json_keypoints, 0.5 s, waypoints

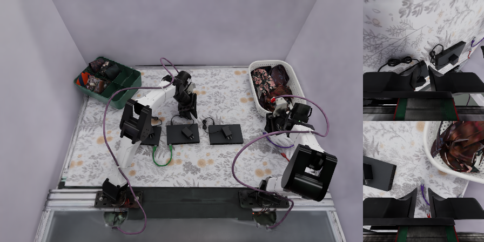R 311 -373 72, 66 21 -72, 32 -95 1, 30. L 388 -18 50, 1 -49 -87, -14 -87 48, 30. Camera -188 19 950, 52 2 -85, 0 -100 -2
{"right": {"points": [231.8, -398.0, 158.5, 303.2, -349.3, 71.6, 318.9, -396.4, 72.2]}, "left": {"points": [387.2, 40.0, 154.7, 384.4, -40.1, 62.0, 391.6, 3.3, 37.8]}}

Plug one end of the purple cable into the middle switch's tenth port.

{"right": {"points": [229.8, -397.1, 134.4, 300.6, -344.4, 49.3, 317.1, -391.6, 48.4]}, "left": {"points": [387.1, 40.0, 154.7, 384.3, -40.1, 61.9, 391.5, 3.4, 37.8]}}
